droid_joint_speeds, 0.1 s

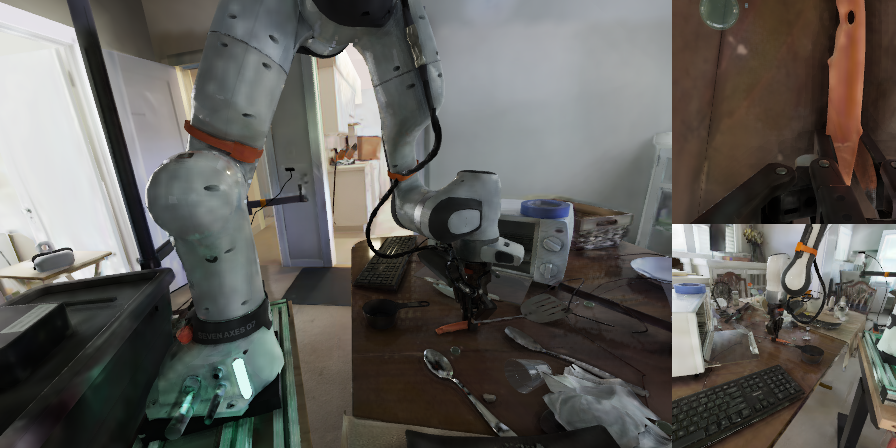R joints 2 26 0 -137 -2 165 10, 488 24 13, 0 0 -100, 9 100 0, 18. Camera 101 -444 431, 19 94 -27, 97 -22 -9

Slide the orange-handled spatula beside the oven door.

[0.13, -0.01, -0.08, 0.01, 0.19, -0.03, 0.48, 1.00]
